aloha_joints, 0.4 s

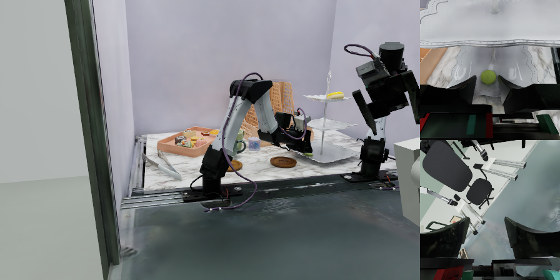R joints 140 61 62 -21 -5 26, -282 -91 297, -76 56 -34, 65 61 -45, 88. L joints -59 122 58 49 14 4, 255 -180 44, 28 -93 -25, -96 -29 0, 55. Camera -875 492 478, 93 -19 -30, -20 -98 0
[-1.035, 2.132, 1.017, 0.863, 0.245, 0.061, 0.63, 2.445, 1.069, 1.081, -0.360, -0.084, 0.462, 1.00]

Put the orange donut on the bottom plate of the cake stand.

[-1.024, 2.027, 0.957, 0.879, 0.265, 0.060, 0.91, 2.445, 1.069, 1.081, -0.360, -0.084, 0.462, 1.00]
